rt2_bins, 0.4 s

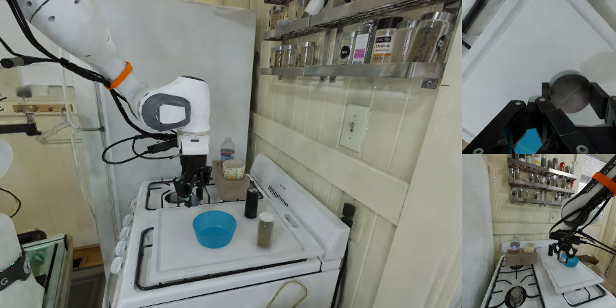R 449 43 140, -1 0 -100, 88 47 0, 45. Camera 245 -545 504, 45 83 -33, 88 -47 4

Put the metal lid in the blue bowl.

0 140 87 143 128 127 156 241
